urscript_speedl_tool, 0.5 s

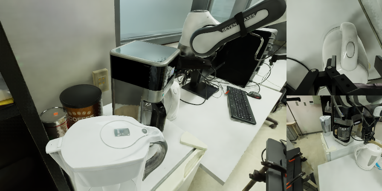R 205 373 701, -4 100 9, -99 -2 -17, 66. Camera 650, 4 55 83, 100 -7 0

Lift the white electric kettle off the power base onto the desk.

speedl(in_tool([0.000, 0.000, -0.001, 0.01, -0.01, 0.00]), a=5)
rq_move(62)
